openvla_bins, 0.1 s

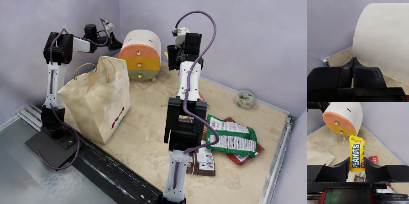R 96 -174 899, -23 -34 91, 97 -18 18, 45. L -189 -347 1230, 91 -21 36, 40 70 -59, 0. Camera 819, 0 -68 -73

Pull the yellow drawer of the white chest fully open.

128 128 128 128 128 128 103 133 126 130 129 131 129 0
